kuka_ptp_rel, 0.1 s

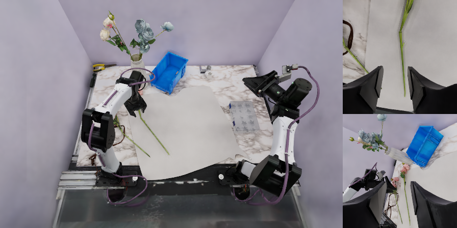R joints -27 66 58 2 -59 50, 342 -300 352, 85 52 -7, 24 -50 -83, 40. L joints -16 102 83 -62 -7 -48, 327 208 113, 17 8 -98, 53 -85 2, 40. Camera -165 45 970, 49 -2 -87, -2 -100 1

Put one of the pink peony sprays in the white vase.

R: GRIP(39.5)
L: PTP_REL {A1 -0.12, A2 0.13, A3 -0.42, A4 0.54, A5 0.07, A6 -0.05}
L: GRIP(39.8)
